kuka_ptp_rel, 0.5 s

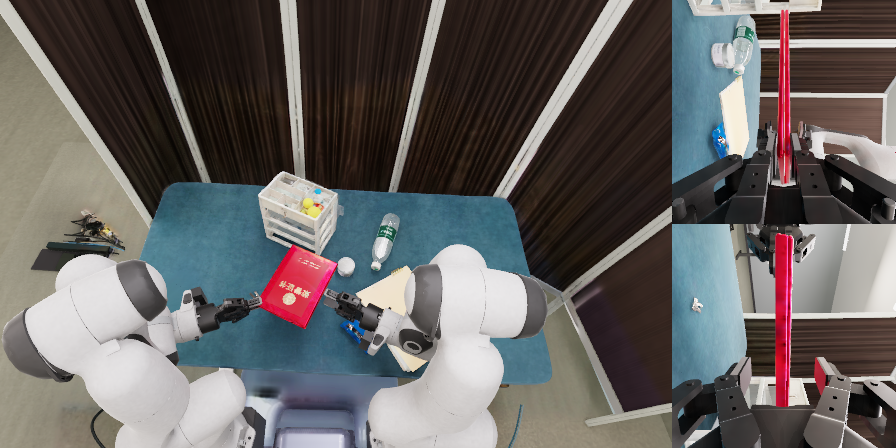R joints -9 13 4 -168 109 89 45, 335 -38 177, 42 91 4, 0 -4 100, 55. L joints 32 9 3 -163 -75 90 38, 312 172 181, 35 -94 -3, 1 -3 100, 11. Camera -92 -38 1229, 54 -1 -84, 1 -100 2

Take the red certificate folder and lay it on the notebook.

R: PTP_REL {A1 0.98, A2 0.41, A3 0.69, A4 0.46, A5 1.74, A6 -0.06, A7 0.14}
R: GRIP(15.0)
L: PTP_REL {A1 0.02, A2 0.15, A3 0.00, A4 0.00, A5 0.00, A6 -0.04, A7 0.34}
L: GRIP(0.1)
